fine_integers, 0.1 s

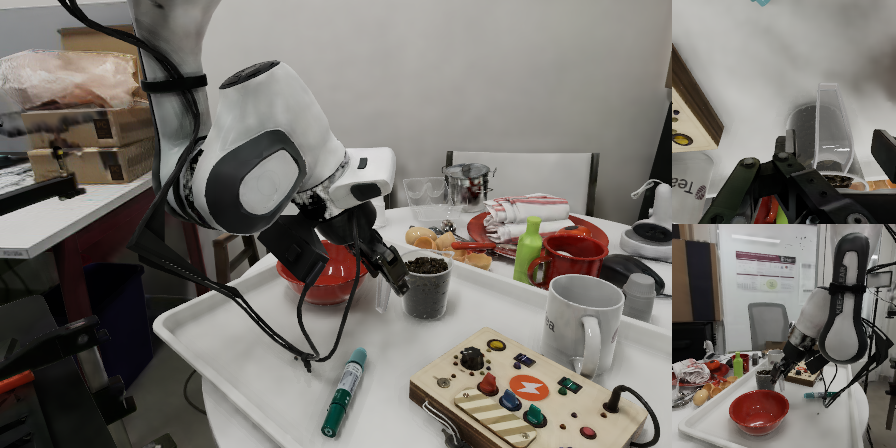R 572 11 78, 49 -11 -87, 21 98 0, 58. Camera 164 -369 405, 59 71 -39, 75 -66 -5
57232,1086,7829,2749,26091,-756,5754

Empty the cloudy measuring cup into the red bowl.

57249,1109,7820,2768,26090,-734,5783
